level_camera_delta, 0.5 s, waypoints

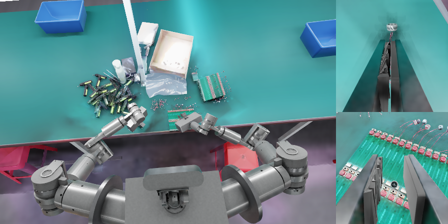R 59 1304 640, -41 63 65, 86 3 52, 17. L -237 1368 589, 1 100 0, -58 0 -81, 1. Camera 1381, -2 89 46, 100 2 0

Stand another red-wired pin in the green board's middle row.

R500500500500500500501 L506479495500500500499
